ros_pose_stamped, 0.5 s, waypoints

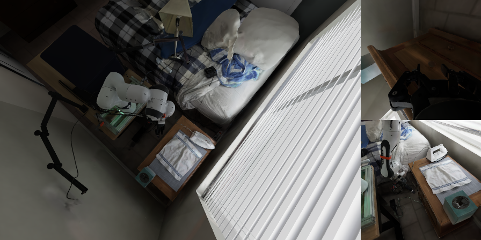R 332 -15 158, 45 -63 -63, -1 71 -71, 64. Camera 616 -35 1624, -15 18 -97, 78 62 0
pose: {position: {x: 0.3319, y: -0.0155, z: 0.1583}, orientation: {x: -0.094, y: 0.899, z: -0.372, w: 0.211}}
gripper: {position: 0.0638}

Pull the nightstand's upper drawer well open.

pose: {position: {x: 0.3967, y: -0.0491, z: 0.0911}, orientation: {x: -0.101, y: 0.894, z: -0.351, w: 0.261}}
